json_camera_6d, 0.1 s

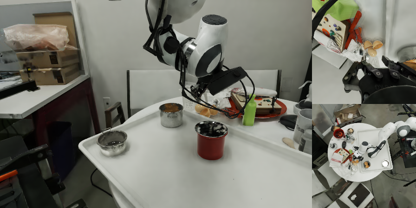R 199 -30 833, 11 59 80, -86 46 -22, 63. Camera 403, -6 -92 -39
{"arm": {"position": [0.199, -0.030, 0.833], "rotation": [0.502, 0.660, -0.559, -0.858, 0.462, -0.224], "gripper": 0.063}}

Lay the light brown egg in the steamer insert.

{"arm": {"position": [0.197, -0.034, 0.833], "rotation": [0.500, 0.659, -0.562, -0.859, 0.460, -0.225], "gripper": 0.062}}
